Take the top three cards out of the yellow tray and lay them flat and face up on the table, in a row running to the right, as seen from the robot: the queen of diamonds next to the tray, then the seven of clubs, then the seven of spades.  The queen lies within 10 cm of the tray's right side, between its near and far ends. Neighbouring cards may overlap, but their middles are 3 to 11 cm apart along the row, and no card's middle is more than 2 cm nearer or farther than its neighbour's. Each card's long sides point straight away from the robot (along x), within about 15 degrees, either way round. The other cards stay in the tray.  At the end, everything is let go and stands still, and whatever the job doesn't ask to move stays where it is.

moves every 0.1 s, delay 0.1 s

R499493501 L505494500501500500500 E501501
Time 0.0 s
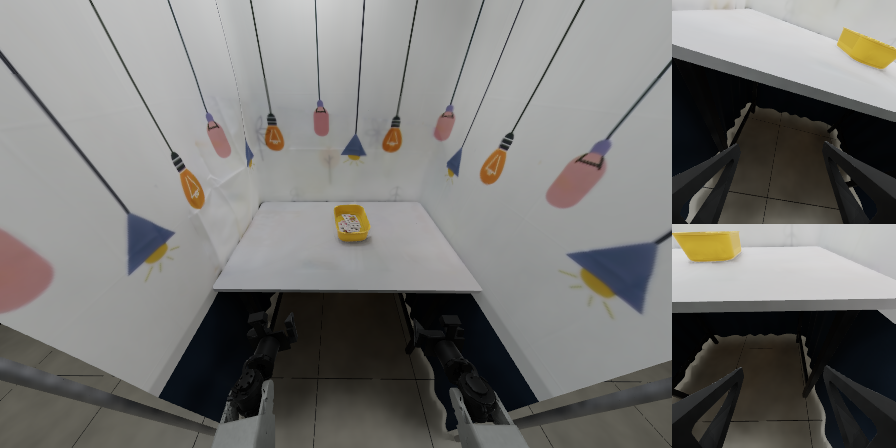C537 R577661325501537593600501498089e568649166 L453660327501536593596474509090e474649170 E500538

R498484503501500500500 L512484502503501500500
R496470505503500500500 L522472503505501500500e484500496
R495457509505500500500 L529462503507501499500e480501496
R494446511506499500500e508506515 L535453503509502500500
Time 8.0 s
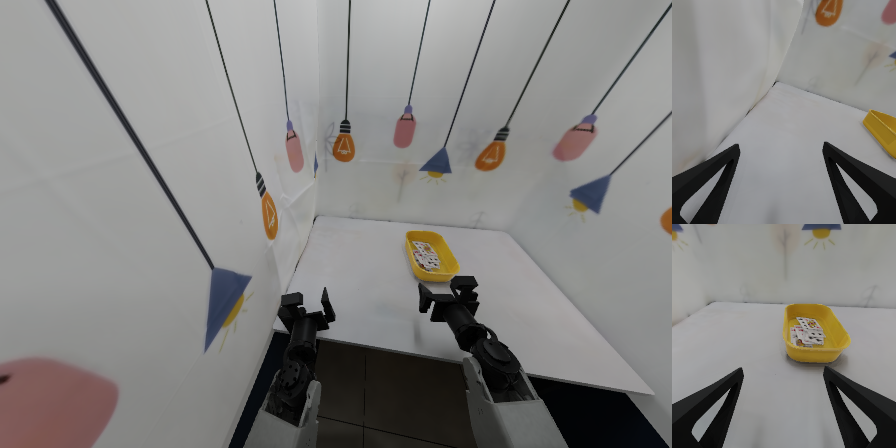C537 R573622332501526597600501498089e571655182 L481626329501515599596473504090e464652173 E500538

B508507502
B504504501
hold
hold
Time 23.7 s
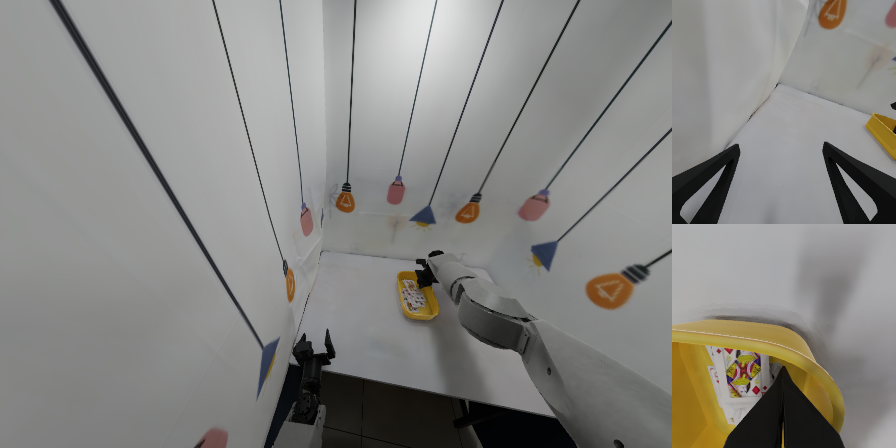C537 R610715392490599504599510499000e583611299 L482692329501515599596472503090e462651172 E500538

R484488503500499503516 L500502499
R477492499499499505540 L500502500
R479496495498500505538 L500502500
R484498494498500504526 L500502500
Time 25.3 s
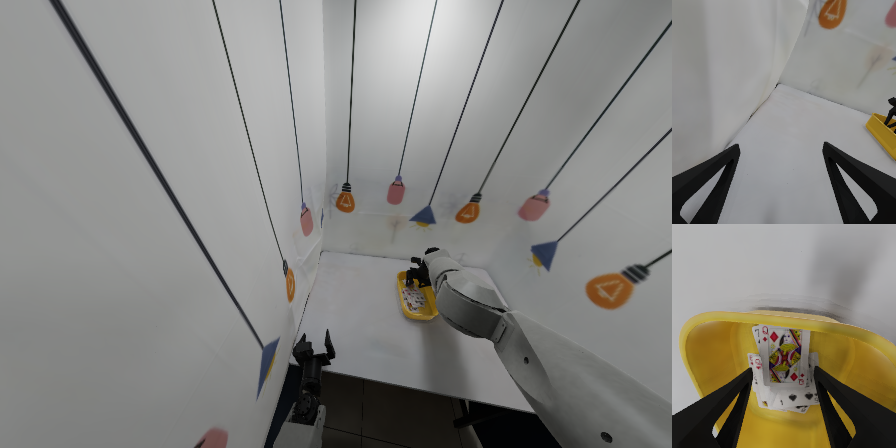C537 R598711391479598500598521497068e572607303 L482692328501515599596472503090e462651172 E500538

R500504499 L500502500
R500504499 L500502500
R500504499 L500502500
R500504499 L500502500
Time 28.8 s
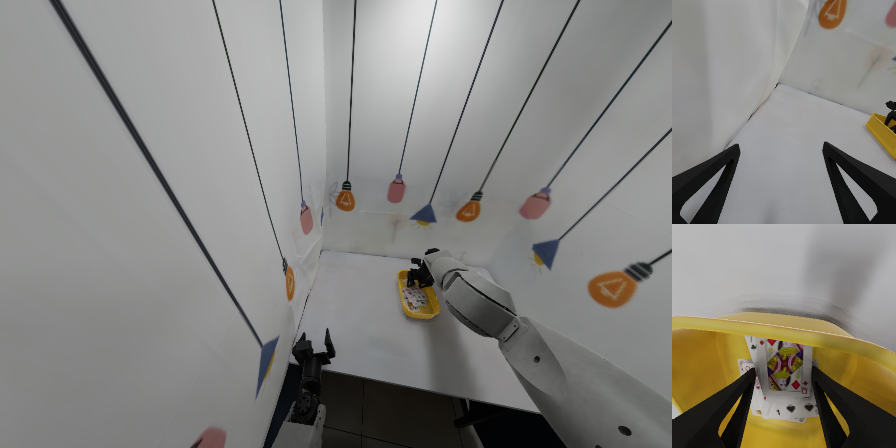C537 R599712391480598499598520499061e576605303 L482689328501515599596472503090e462651172 E500538

R499502499
R500502499
R501502500e504502498
R499502501e505503498
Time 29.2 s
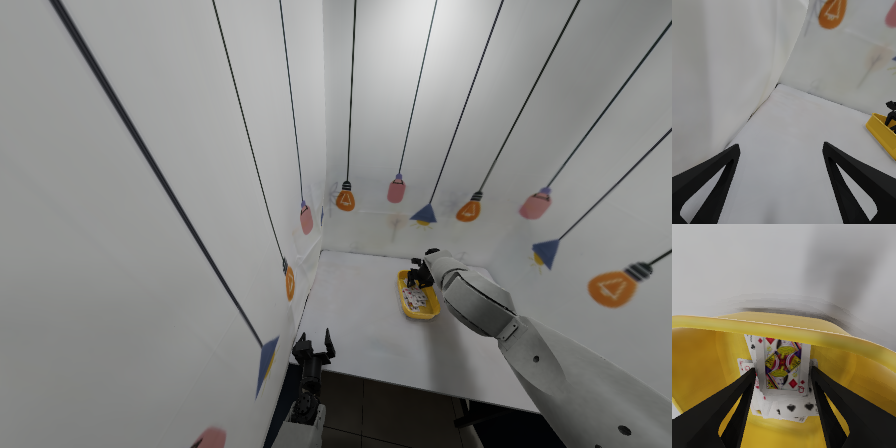C537 R599712390480598499598520498061e575605303 L482689328501515599596472503090e462651172 E500538

R499502500
R501503499
R501503499e504502498
R501502500
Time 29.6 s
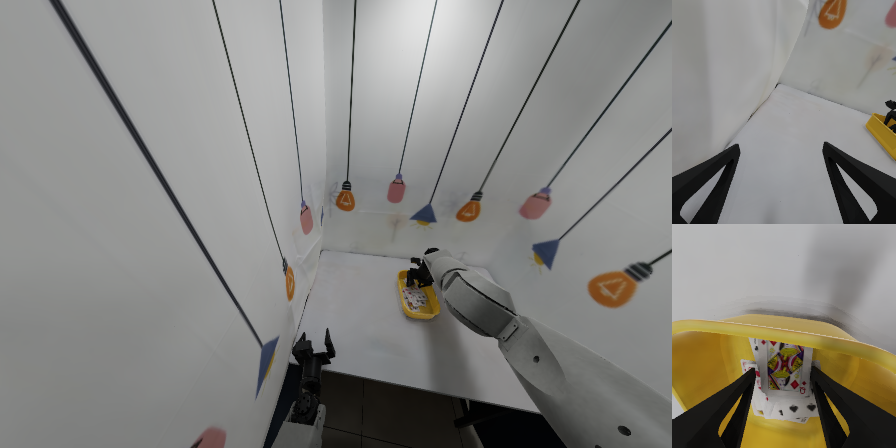C537 R598712391480598499598520499061e575605303 L482689328501515599596472503090e462651172 E500538

R499502500
R500499500500500499512
R499497501499499498512
R498495502499499497508
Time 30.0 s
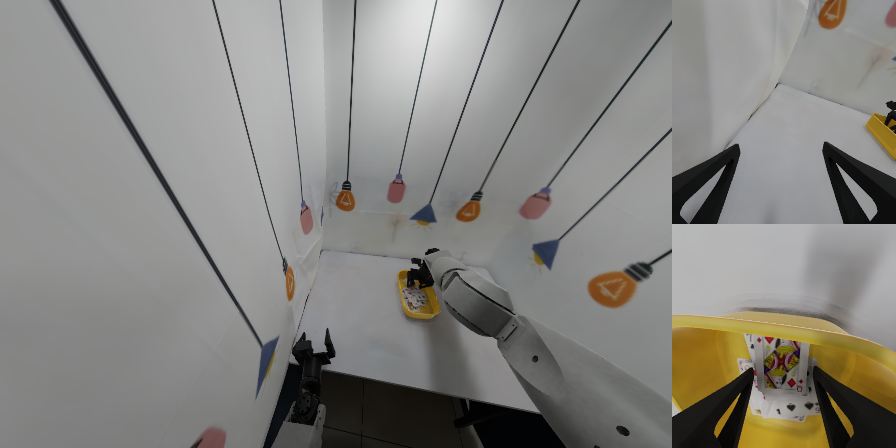C537 R599712390481598499598519498069e575605304 L482689328501515599596472503090e462651172 E500538

R497494504499498497500
R498497504
R499501503
R500504501500500500495
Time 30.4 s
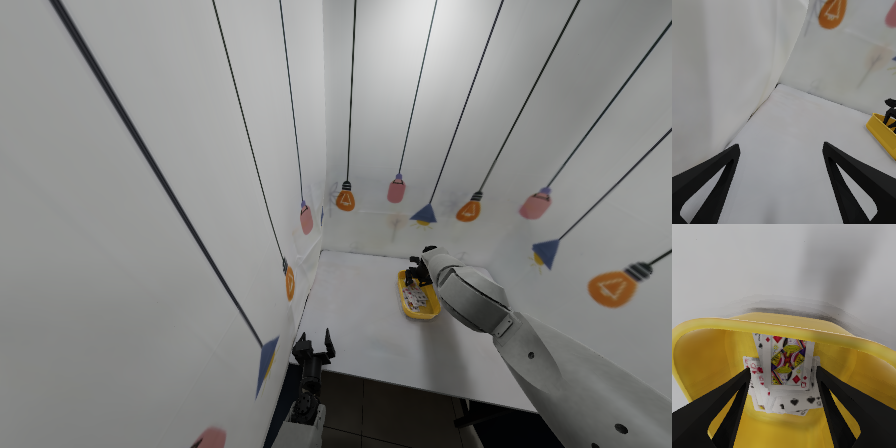C537 R598710391483599498599517500073e573603305 L482689328501515599596472503090e462651172 E500538

R503506500500500499495 L500502500
R504505499
R502505498
R501504498 L500502500
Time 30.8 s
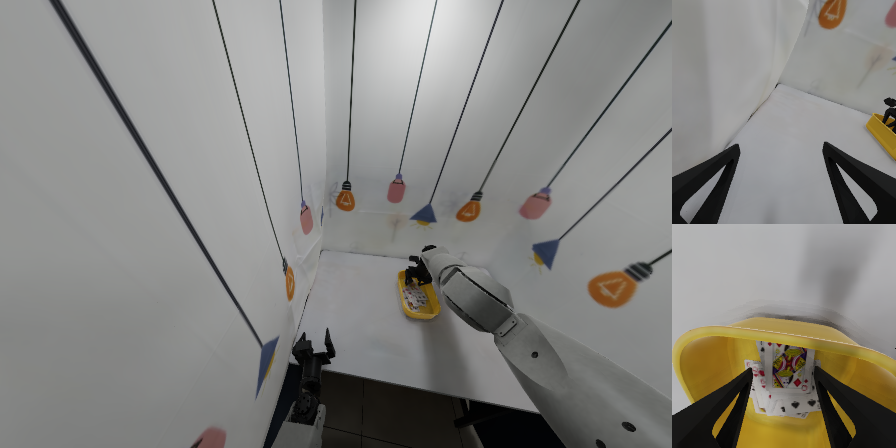C537 R598710392484599498599516500068e574603305 L482689329501515599596472503090e462651172 E500538

R501503499 L500502500
R501503499 L500502500
R501503499 L500502500
R501503499 L500502500
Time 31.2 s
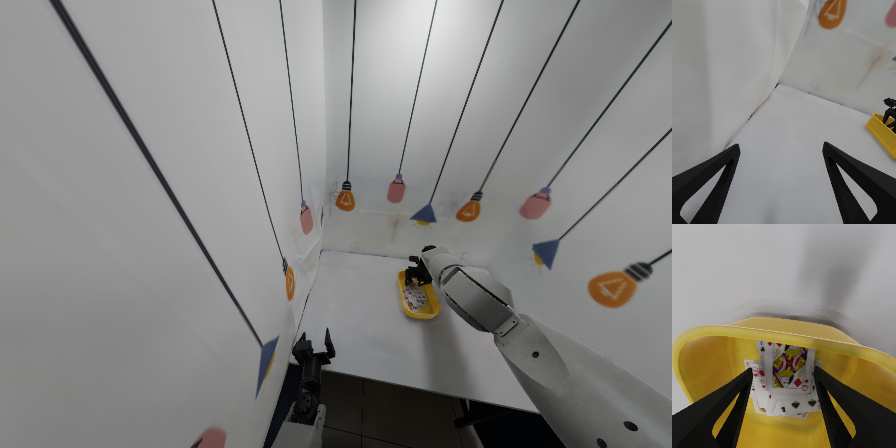C537 R598710392484599498599516500068e574603305 L482689329501515599596472503090e462651172 E500538

R501503500 L500502500
R501503500 L500502500
R500502500 L500502500
L500502500
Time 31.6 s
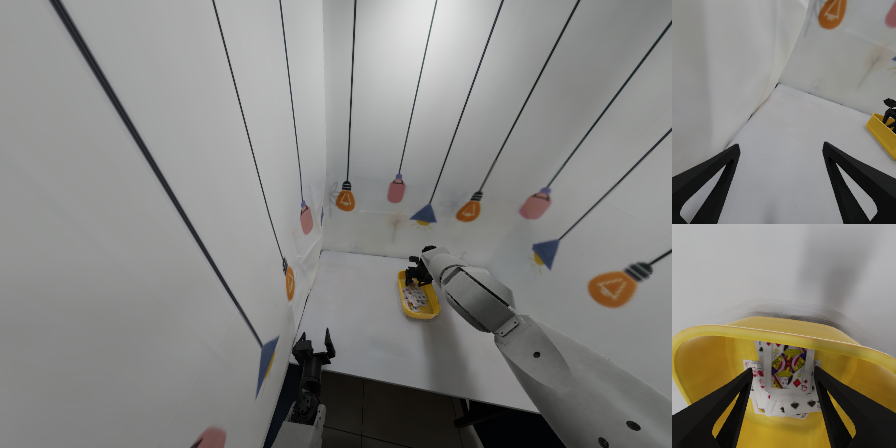C537 R598711392484599498599516501068e574603305 L482689329501515599596472503090e462651172 E500538

R499502500 L500502500
L500502500
L500502500
L500502500
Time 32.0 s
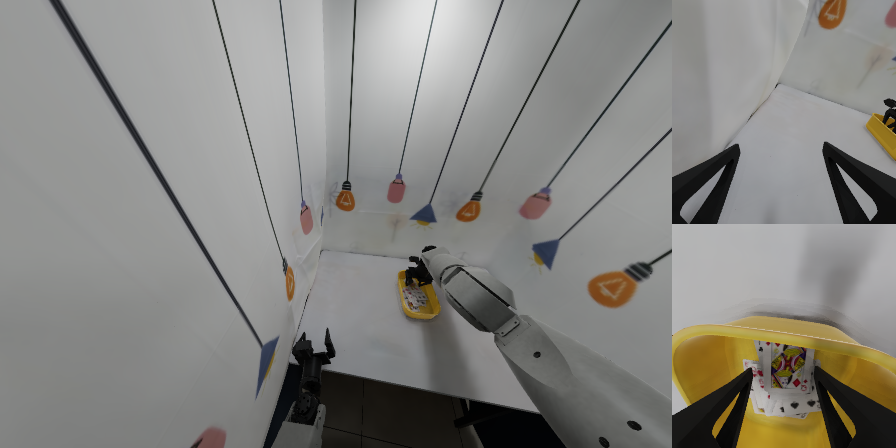C537 R598711392484599498599516500068e574602305 L482689329501515599596472503090e462651172 E500538

L500502500
L500502500
L500502500
L500502500
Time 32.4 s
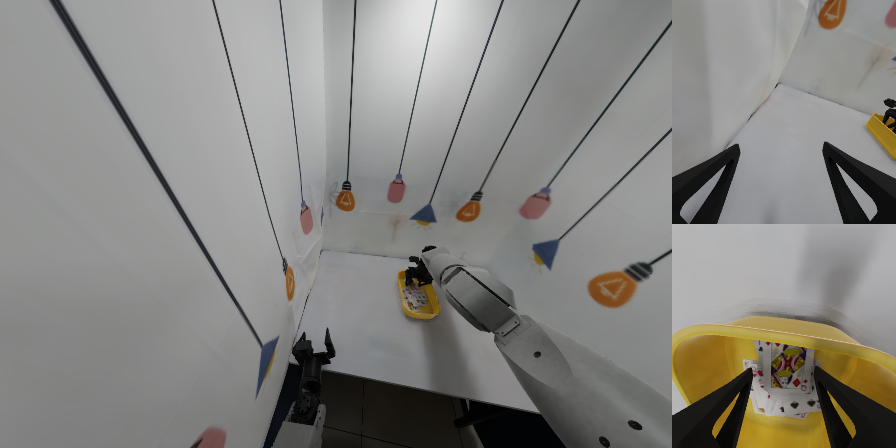C537 R598711392484599498599516500068e574602305 L482689329501515599596472503090e462651172 E500538

R500503500 L500502500
R500504501 L500503500
R500505501500500500506 L500503500
R500506500500500500506 L500502500
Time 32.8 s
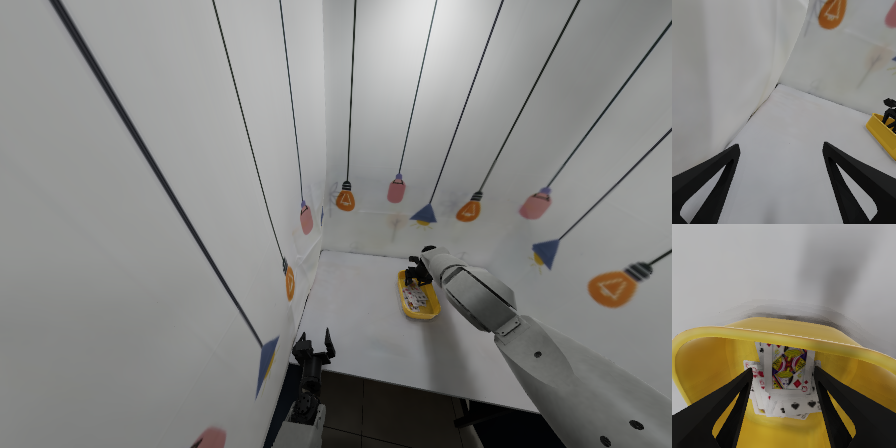C537 R598711392484599498599516501069e575602305 L482689329501515599596472503090e462651172 E500538

R502506499 L500502500
R502504499 L500502500e500507499
R501503499e497503503 L500502500e500507499
R501503500 L500503500
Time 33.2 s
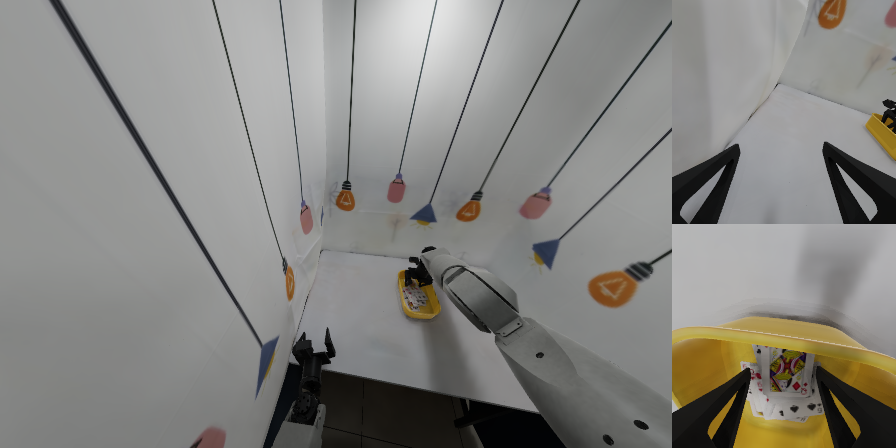C537 R599712391485599498599515500072e575602305 L482688329501515599596472503090e462651172 E500538

R497501503 L500504500
R497500502
hold
hold
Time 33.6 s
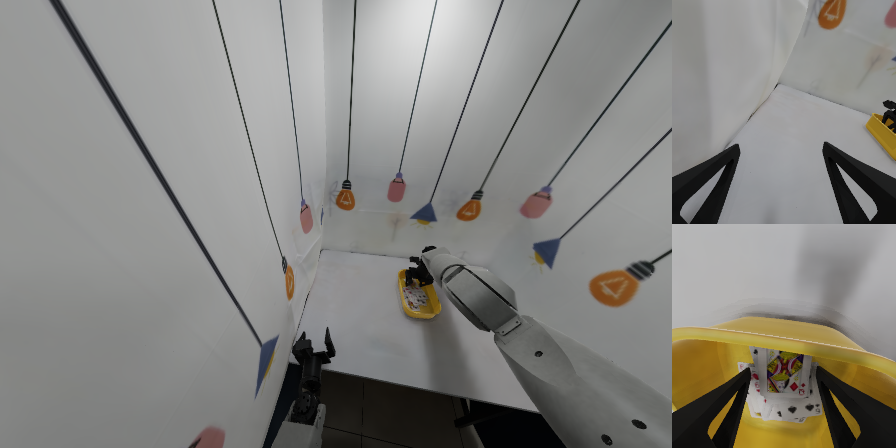C537 R599711391485599498599515500072e575602305 L482688329501515599596472503090e462651171 E500538

hold
R501502500
R501502500
R500503500
R500502499
R500500499
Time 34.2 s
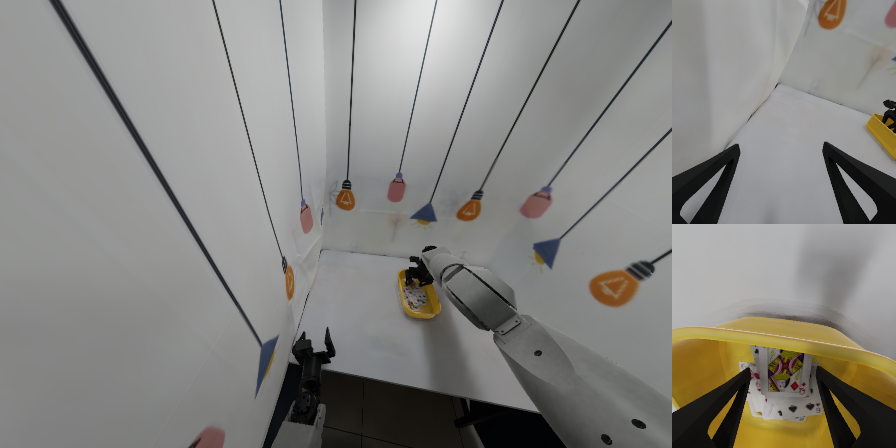C537 R598711392484599498599516500072e574601306 L482688329501515599596472503090e462651171 E500538

R501501499499500500495
R499500502500500500495
R499501502
R500502500
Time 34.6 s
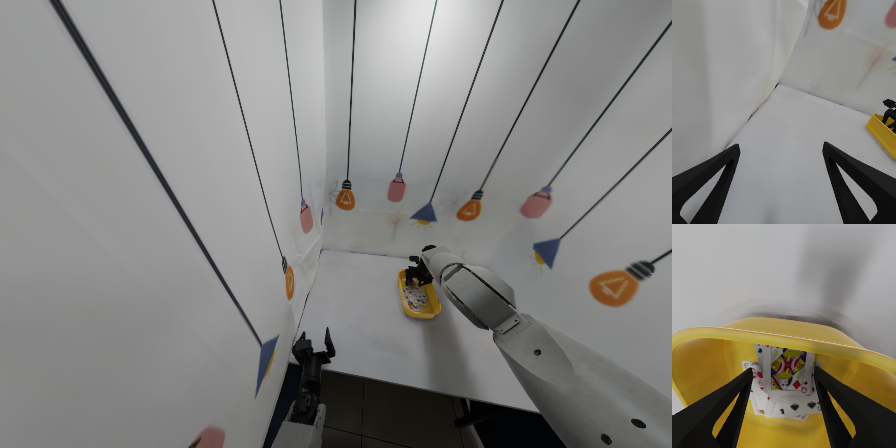C537 R598710392484599498599516500068e574601306 L482688329501515599596472503090e462651171 E500538

R501503499
R500502500
hold
hold
R501502500
R501502500
R500502500
R500502500
R501502500
R500502500
R500502500
R500502500
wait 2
R500502500
R500502500500500500495
R500502500500500500495
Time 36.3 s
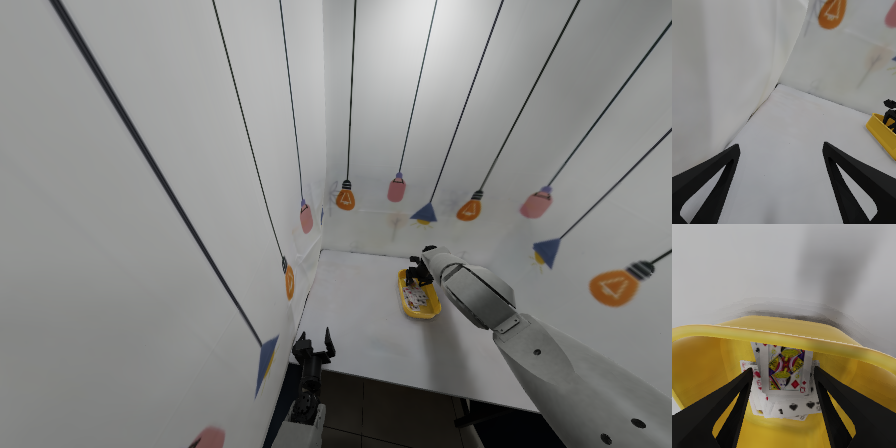C537 R598710391484599498599516500067e574601306 L482688329501515599596472503090e462651171 E500538

R500502500500500500495
R500502500500500500495
R500502500500500500495
R500502500500500500495
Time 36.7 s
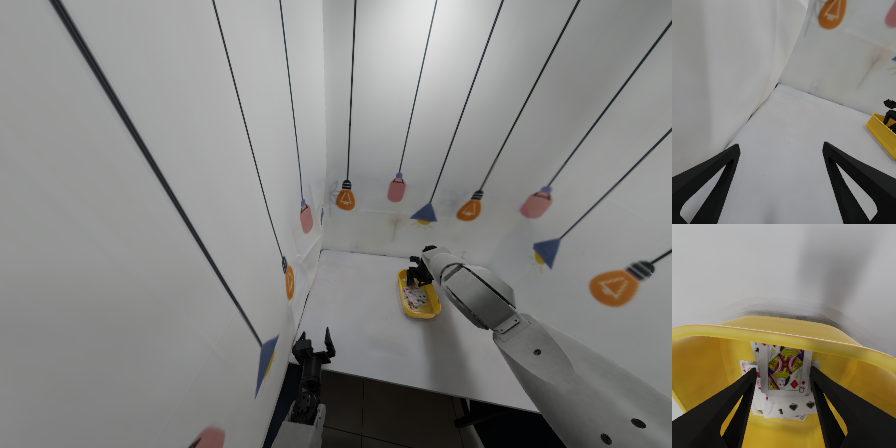C537 R598710391484599498599516500058e574601306 L482688329501515599596472503090e462651171 E500538

R500502500500500500495
R500502500500500500495
R500502500500500500495
R500502500500500500495
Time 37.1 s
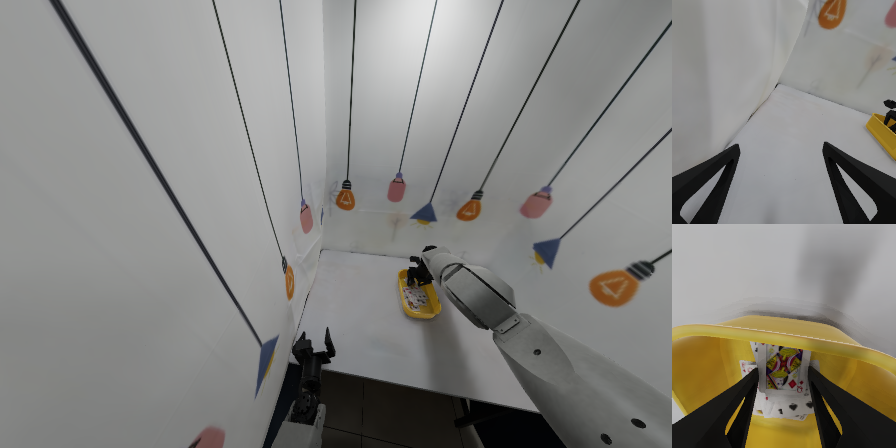C537 R599710391484599498599516500054e574601306 L482688329501515599596472503090e462651171 E500538

R500502500500500500495
R500496499500500500508
R500490497
R497478498502501499500
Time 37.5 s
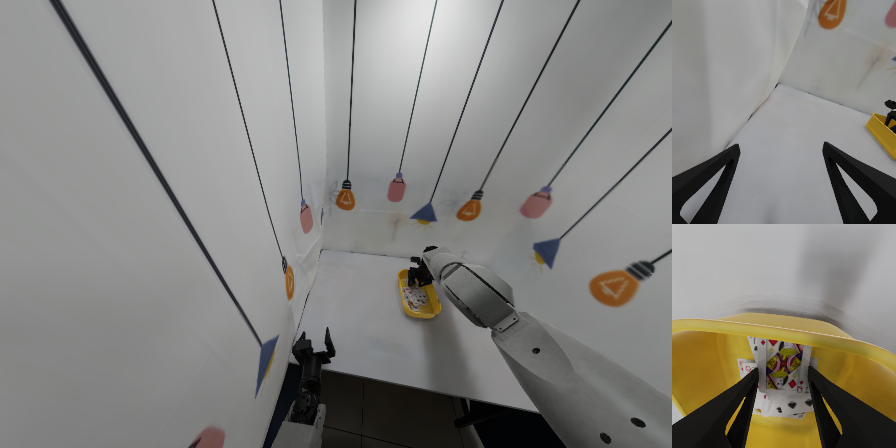C537 R600710390484599497599516499054e571598307 L482688329501515599596472503090e462651171 E500538

R493468501505502498500
R494463504504503498500e475453510
R494473501504502498500
R501472501501503499500 L500492501
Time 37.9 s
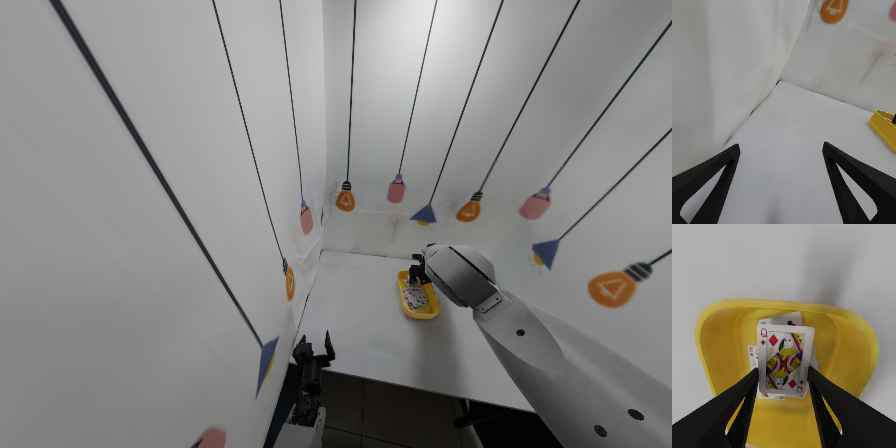C537 R598703390487599502599513498054e561588311 L482694327501516599596473504090e462651172 E500538

R507480496502503498500 L500491502
R503488493503502499500 L500497501
R516493491503502499500 L500503499
R528495490502502500500 L500502499
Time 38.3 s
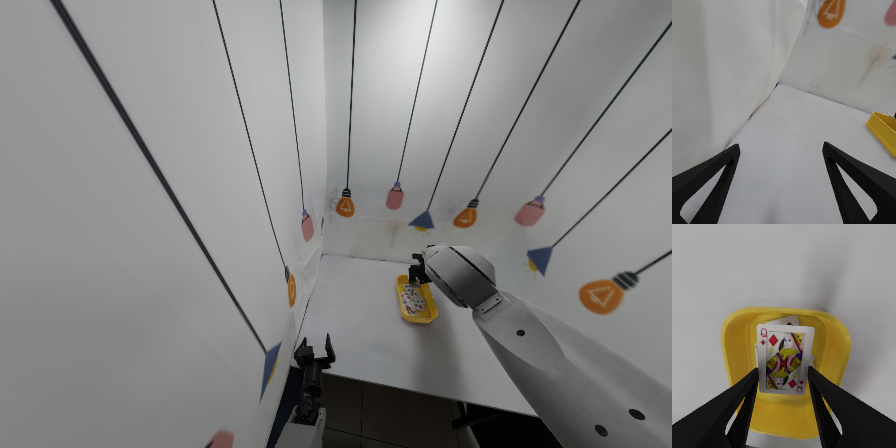C537 R599706391489599507599511497054e562590311 L482701328501515599596473503090e463653174 E500538

R531495493
R536497495501502500500 L499504500
R534500496501502499500 L499506499
R532501496e524500499 L499504499
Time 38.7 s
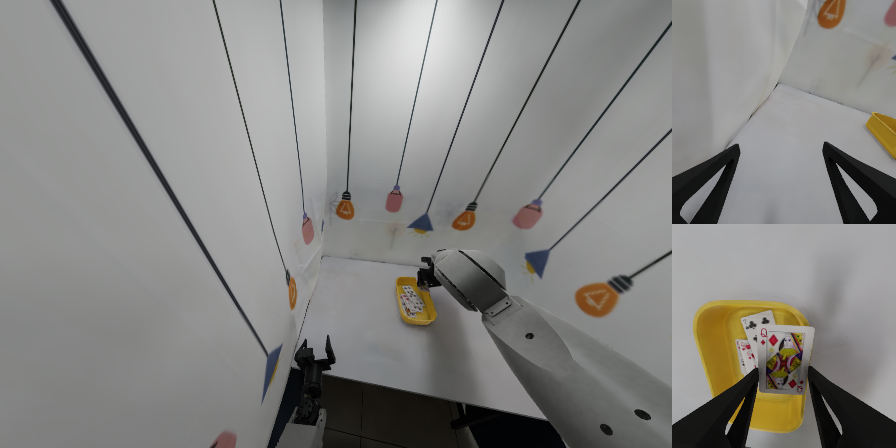C537 R611708389490599509599511494054e568591310 L482703328501515599596473503090e463653176 E500538

R523501496e519499499
R520499498
R518499499
R515500498501501500500
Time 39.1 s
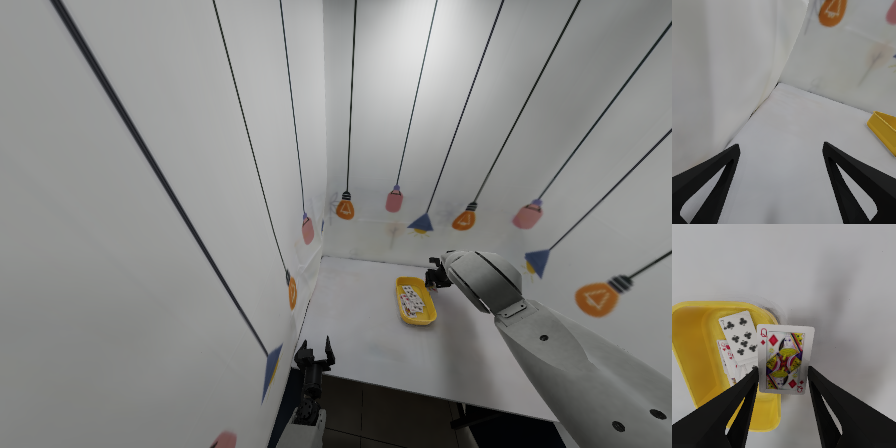C537 R620708388490599510599510493054e574592310 L482704328501515599596473503090e463653176 E500538

R513501496
R510501497
R507500498
R507501497
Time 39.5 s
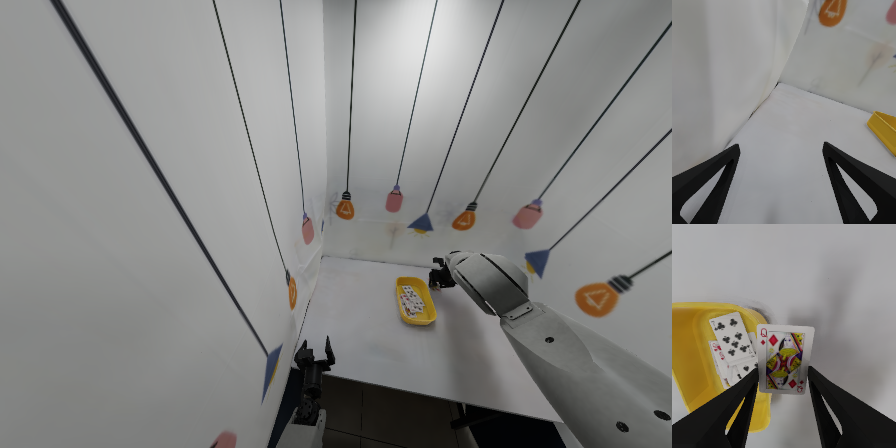C537 R624708388491599511599510493054e577593309 L482704328501515599596473503090e463653176 E500538

R506500498
R507500499
R507500498
R505501497
